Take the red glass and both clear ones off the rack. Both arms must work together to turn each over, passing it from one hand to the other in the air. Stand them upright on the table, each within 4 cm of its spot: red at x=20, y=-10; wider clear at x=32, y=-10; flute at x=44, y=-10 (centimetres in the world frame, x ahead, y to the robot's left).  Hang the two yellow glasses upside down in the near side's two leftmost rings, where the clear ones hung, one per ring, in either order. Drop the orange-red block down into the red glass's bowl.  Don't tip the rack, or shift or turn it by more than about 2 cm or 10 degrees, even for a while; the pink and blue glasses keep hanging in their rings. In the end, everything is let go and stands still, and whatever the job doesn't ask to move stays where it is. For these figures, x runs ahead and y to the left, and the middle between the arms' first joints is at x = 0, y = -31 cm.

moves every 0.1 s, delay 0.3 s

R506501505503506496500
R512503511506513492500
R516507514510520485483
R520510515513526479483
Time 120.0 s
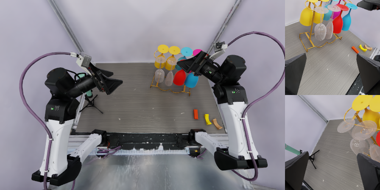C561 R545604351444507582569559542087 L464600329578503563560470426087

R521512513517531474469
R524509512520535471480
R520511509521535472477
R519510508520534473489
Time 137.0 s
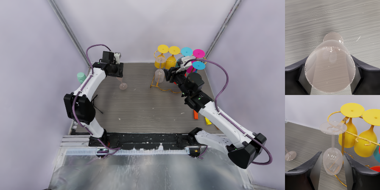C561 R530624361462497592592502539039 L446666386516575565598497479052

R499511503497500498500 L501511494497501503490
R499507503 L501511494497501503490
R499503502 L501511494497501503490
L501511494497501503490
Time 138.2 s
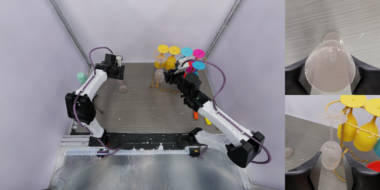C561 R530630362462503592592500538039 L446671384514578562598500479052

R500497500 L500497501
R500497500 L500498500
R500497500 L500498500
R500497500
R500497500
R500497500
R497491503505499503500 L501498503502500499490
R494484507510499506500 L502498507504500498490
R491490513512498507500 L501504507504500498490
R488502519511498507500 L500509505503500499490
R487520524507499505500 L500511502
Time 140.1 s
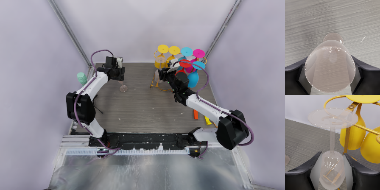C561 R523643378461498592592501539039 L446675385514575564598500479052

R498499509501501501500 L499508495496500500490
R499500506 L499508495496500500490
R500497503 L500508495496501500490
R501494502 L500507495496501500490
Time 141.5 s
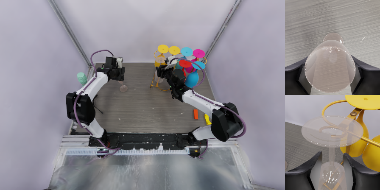C561 R521642383461497592592501539039 L446675385515575565598500478052

L499506496497500500490
L500506497
L500505497
L500505497
L500505497
L500505497
L500505497
L500505497
L500505497
L500505497
L500505497
L500505497
R500501500500500500461 L500505497498500501536
R500501500500500500461 L500505497498500501536
R500501500500500500476 L500504498498500501534
R500501500500500500494 L501485513507499500500
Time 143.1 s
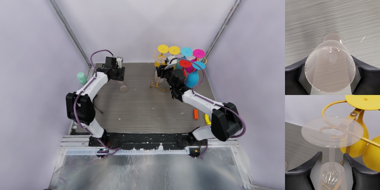C561 R521642383461497592592501539032 L446675385515575564598499478052

R500501500500500500494 L503468524515499498500
R500501500500500500494 L503465525516499498500
L502466525516499498500
R500503499498500499494 L501469516512499499500
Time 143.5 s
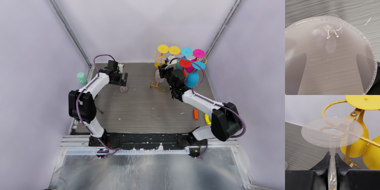C561 R521642383461497592592501539007 L445686377513585551597498478086

R500505499497500498494 L498477504507499500500
R499503499497500498494 L497482490501499500500
R498501499497500498494 L495485480497499500500
R498498498497501498494 L495478472497499498500
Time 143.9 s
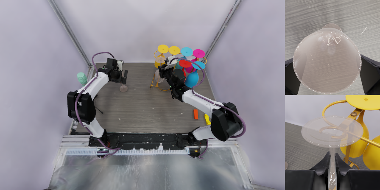C561 R521642383461496592592501539007 L446679382515580558597498477086

R498494498 L496469467498498495500
R498493495499502500494 L500457472504496488500
R499492492 L505451478509494481500
R497494483499503501494 L509454482510491474500
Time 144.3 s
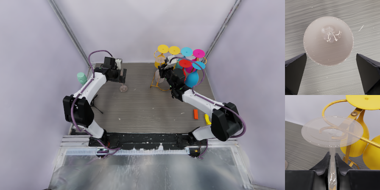C561 R521642383461499592592501539007 L445672378515578560598498478086

R495495475499503501494 L511461482510489469500
R491493465496502507494 L514472482508488466500
R490492460494501513494 L515477483506488465500
R481487461491498522494 L515476485506488464500
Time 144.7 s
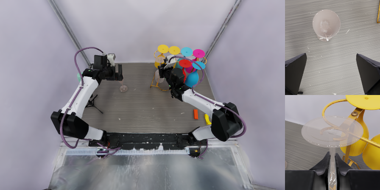C561 R519642382463500593593501537007 L446651370525564573597481484086

R478486467487498529494 L514474487506488464500
R474484478483497536494 L513474488506486464500
R470479485481496540494 L512474489506485465500
R467468493481496543494 L511474490506485464500
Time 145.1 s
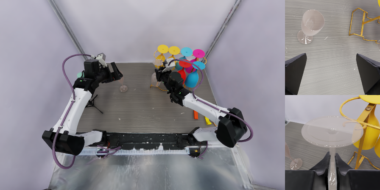C561 R514639373462499592591514538007 L449643364532550581589455492086

R464468499480496544494 L510475491506484464500
R463475503477496542494 L509476491505484464500
R463482504475495541494 L507476492504483464500
R464481503474495540494 L505476493504482464500
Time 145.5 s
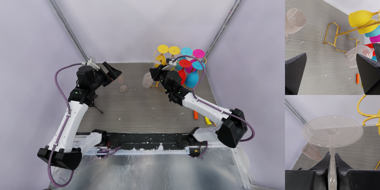C561 R505632369459499591578551536007 L452632357534531589570428498086

R465479503475495540494 L502477495503481464500
R465477502475495540494 L502479494503481465500
R464476502475495539494 L501481495502481465500
R467479501478495534494 L503486495501484470500
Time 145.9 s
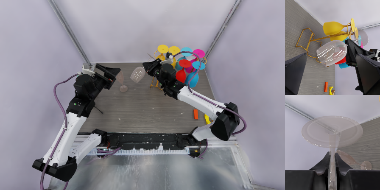C561 R495625373457501590551583523007 L456621350530513594542409499086

R470479500481495529494 L504491497500486474500
R478482498488496521494 L507501499498492484500
R483482497493496514494 L512511500496497492500
R489488495497497508494 L509516505496498498500
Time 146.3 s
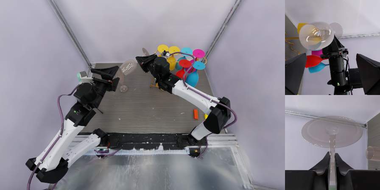C561 R485617376454503589517598506007 L460611344523499597510401497086

R492492494498498504494 L507519508495498501500
R494496493499498502494 L506519509496498503500
R495497493 L506519510496498503500
R496497494 L507519509496499504500
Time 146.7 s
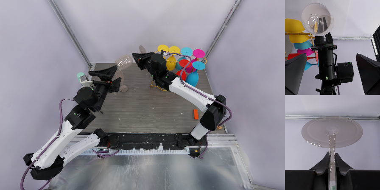C561 R481613378453502588503600500007 L462607340521495598497400496086

R496497494 L507519509496499504500
R496497495 L507518508496499504500
R498497496 L505513506497499503500
R500497498 L502505503
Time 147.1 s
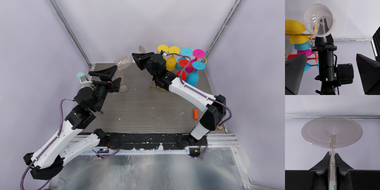C561 R480613377452502588502600499007 L462609341519497598498400497086

R501498499
L498498499
R501498499 L498497499
R501497499 L499498499
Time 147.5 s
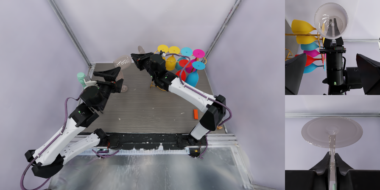C561 R479613376452502588502600499007 L464613343519501598501400501086

R501498499
R501497500
R501497499
R501497500
R501498499
R501498500
L503494502503502498500
L505489505505503497500
L507489513505504496500
L509491520504504497500
L511497528502504499500
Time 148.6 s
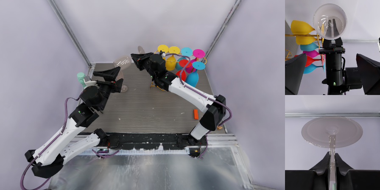C561 R479613376451502587502600499007 L464611343519498598499400498086

L513499531502504499500
L512495531502504499500
L510490529503504498500
L508485525503503498500
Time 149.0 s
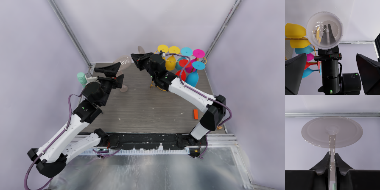C561 R479613376451502587502600499007 L465613352518498598499400498086

L506481522504502497500
L503485516502501498500
L500491511501500499500
L499491505
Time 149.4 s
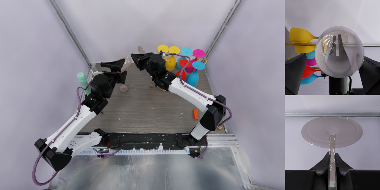C561 R479613376451502587502600499007 L468615362518500598500400500086

L499490502
L499490502
R500498499 L499490501
L499490501
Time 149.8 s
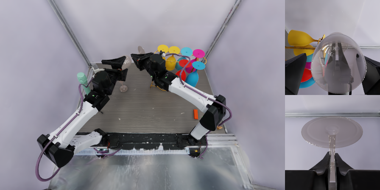C561 R479613376451503587503600498007 L468616364518501598500400501086

L500490501
L500491501
L501495500
hold
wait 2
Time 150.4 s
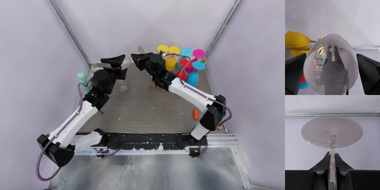C561 R479613376451503587502600498007 L468613365518499598499400499086

hold
hold
L500501500499500500460
L500501500499500500460
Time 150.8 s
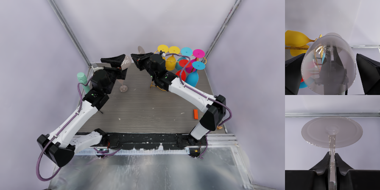C561 R479613376451503587502600498007 L468613365518499598499400499086

L500501500499500500460
L500501500499500500460
L500501500499500500460
L500501500500500500460
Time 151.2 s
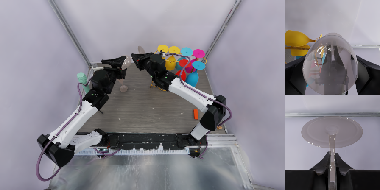C561 R479613376451502587502600498007 L468613365518499598499400499067

R501499500500500500533
R501500500500500500533
R501500500500500500528
R500504501
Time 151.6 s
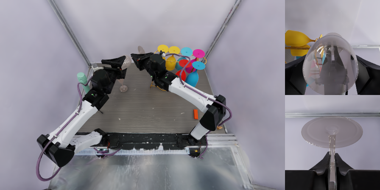C561 R479613376451502587502600498009 L468613365518499598500400499067

R499508502 L500497500
R498509502 L500498500
R498509502 L500497500
R502508499 L500497500
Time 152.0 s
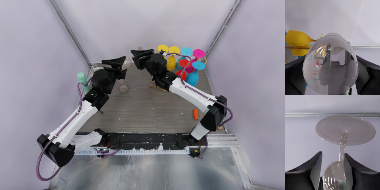C561 R480610375451500587500600500039 L468614365518501598500400501067

R506507496499502498500 L500498500
R513509485500503496500 L502500499500501500490
R520511475501503493500 L503502498500503501490
R532511467505505486500 L505509496498505506490
R540509464509507480500 L505516495497507510490
R550515470513510471500 L502528492496511519490
R556523478515512464500 L500539489495515527490
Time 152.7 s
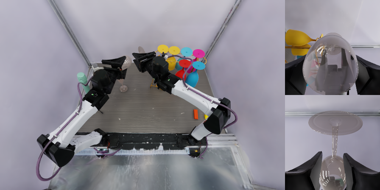C561 R483612371452501588503600500039 L468614365520500598500400500067

R559533487515512458500 L494551485494518535490
R559539492514512454500 L491558481493521540490
R561541497513512452500 L488561479493522543490
R561542498511512451500 L486562479492522544490
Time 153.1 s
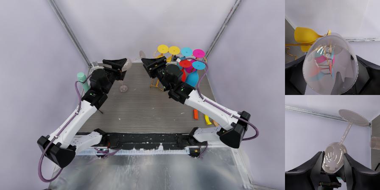C561 R500611358457496590526595516039 L467620364528507596517401502067

R561542499510511451500 L485562478492522544490
R561542499508511451500 L483561478492522543490
R561543499506510450500 L481558480491521543490
R559542498504510450500 L479555483491520543490
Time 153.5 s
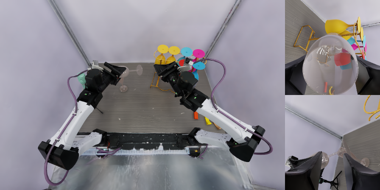C561 R519615355466495594561575526039 L461635361538525589552415502067

R558542498502509451500 L477552485491519544490
R557542498500508451500 L475547487492519544490
R553540499498508456500 L475543488492519543490
R547537499497507461500 L475542490492518543490
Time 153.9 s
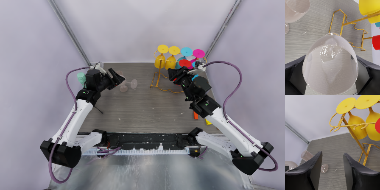C561 R539620353478496597588543522039 L454651357538547580580441497067

R535532500496506470500 L478541492493517541490
R526528501495505478500 L481539494493516539490
R515523503495503486500 L489533499496514531490
R508520504495502492500 L493529504499511525490
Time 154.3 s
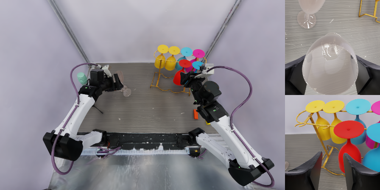C561 R556624352488497599599510513039 L448663356530565570595473485067

R504520505495501495500 L495524503500507516490
R501520505494501496500 L498523500500505510490
R501519505494501496500 L498523494497503507490
R501518505495501497500 L498522490495502505490
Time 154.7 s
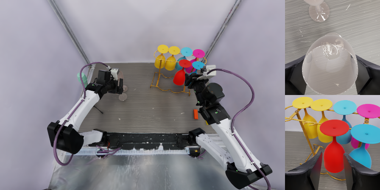C561 R560625351490497599599502510039 L447672357522573565596494473067

R501518505495501497500 L498517491495502504490
R500518505495501497500 L498512492496502504490
R501513504496501498500 L498509494497501504490
R501508503497501498500 L497508494498501504490
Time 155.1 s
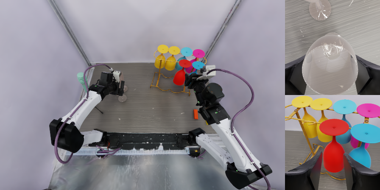C561 R560626351490498600600501510039 L447677356521575563596496472067

R501504501 L498508494498501504490
L498508494497501504490
L498507494498501503490
L498505496498501503490
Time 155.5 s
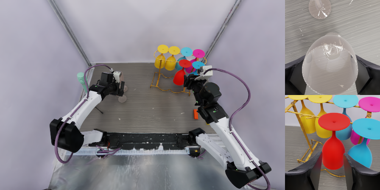C561 R560629352490502600600499510039 L447677356521575562596496472067

L497504496
L498502497
L499502497
L500501498
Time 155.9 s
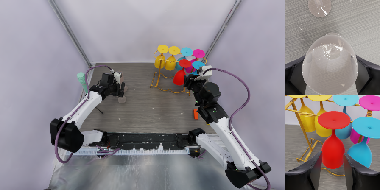C561 R560630352490502600600499510039 L447678355520576562596498471067

hold
hold
hold
hold
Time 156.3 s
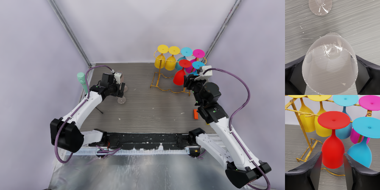C561 R560630352491502600600499509039 L446679354520577561596499470067

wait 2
R497483504511498503500 L501499505503500499490
R495467508522497505500 L502499508505500498490
R496468513530497506500 L501503508505499498490
R496474516535497505500 L501508508504499498490
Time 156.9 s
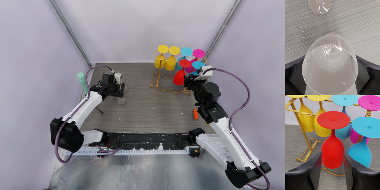C561 R560630352491502600600499509039 L446679354519577560596499470067

R495493522529497503500 L500510505503499498490
R494503526524497502500 L499510505502499499490
R493508530514496500500 L499509503
R494509531508497499500 L499507502501499499490
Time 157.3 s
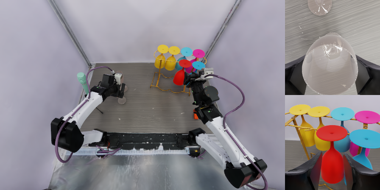C561 R561628358493479598600502508039 L446681355520577561596499470067

R495499526506497500500 L499505501500499499490
R495494523505497500500 L499502501
R495489519505497500500 L499502501
R496484516505498501500 L499502501
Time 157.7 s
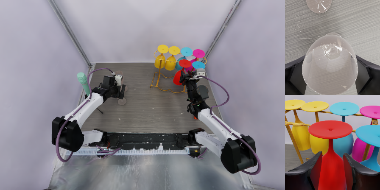C561 R560639369493479597600500507039 L446684354519577560596499470067

R496487511504498501500 L499502501
R496491508503498500500 L500502501
R497493504503498500500 L499502501
R497492502503498500500 L499502501
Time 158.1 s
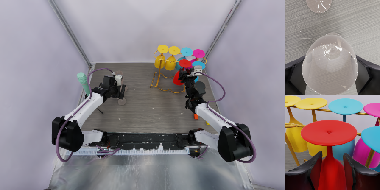C561 R559640375493480598600499507039 L446684354519577560596499470067

R497489501504498501500 L499502500
R497489501504498501500 L499502500
R497489501504498501500 L499502499
R497489501504498501500 L499502498
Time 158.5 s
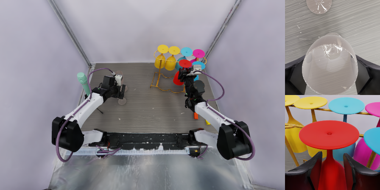C561 R559641376493481598600499507039 L446684354520577561596499470067

R497490501504498500500 L499502498
R498493500503498500500 L499502498
R498496500 L499502498
L499502498
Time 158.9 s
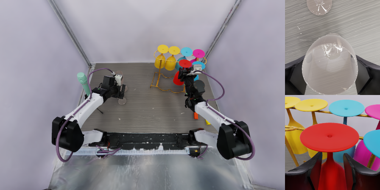C561 R559639376493479598600499507039 L446684355520576562596499471067

L499502497
L499502497
L499502498
L499502498
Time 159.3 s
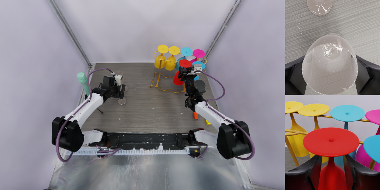C561 R559638376491477597600499509039 L446684355520576562596499471067

R500501500499500500461 L500502498498501501520
R500501500499500500461 L500502498498500501520
R500501500499500500476 L500502498498500501520
R501502500499500500490
R501502500499500500490 L501496503
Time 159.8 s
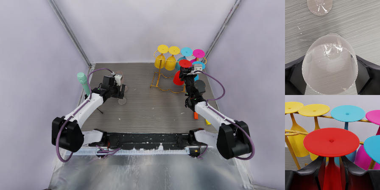C561 R559637376491477597600499509011 L446685354519577561596499471084

R501502500499500500490 L502495504
L502495504
R501504500498500500490 L500496498500500500500
R501506500497501500490 L498497491497501501500
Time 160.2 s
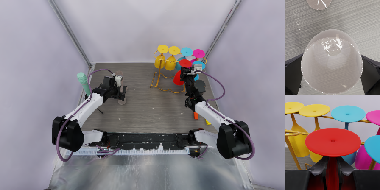C561 R559638376491477597600499509011 L446686353519578559596499471086

R501505499496501500490 L496491481496501501500
R500504498496501500490 L495484474495501500500
R500504494496502500490 L496468470498500497500
R500504490497502500490 L498456469500499494500
R500506484497503500490 L503446474504496486500
R500507479497504500490 L507443478507494480500
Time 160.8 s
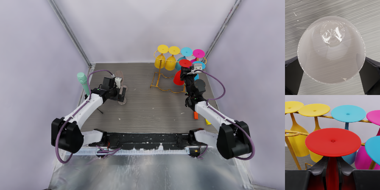C561 R559638377491479597600499509011 L444685347517582554596499471086

R497509472496503502490 L510443488510490472500
R495510468495503504490 L515441497513488467500
R487504467494502511490 L517441502514487464500
R480499469494500519490 L519440505514487463500
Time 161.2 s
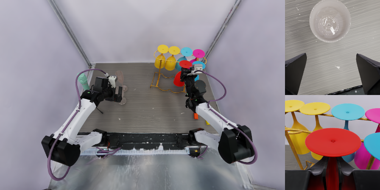C561 R558637372492480598600500508011 L444670341525575561596487477086

R467489478494496529490 L518439507514486462500
R460479487494494537490 L517439507513486462500
R452470499493492542490 L514441507513484462500
R446468506492491545490 L512443508513483463500
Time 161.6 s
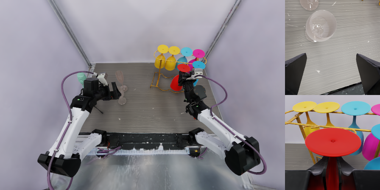C561 R550635362490482598598512512011 L446657340534559573591459490086

R442478512489491545490 L511444507512483463500
R439485514486490544490 L509447507511482463500
R437489514484489543490 L508449508511482463500
R436489514483488543490 L506450507511481462500
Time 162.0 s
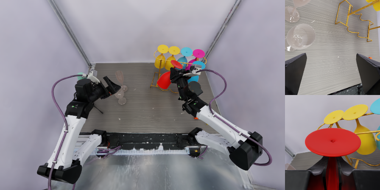C561 R532623363486482597584550521011 L449642341537538585573432499086

R434491513481488542490 L503449507511480462500
R432495513479487541490 L500448507510479461500
R432497512478487539490 L500448506510479462500
R432498512477488538490 L499450504510480462500
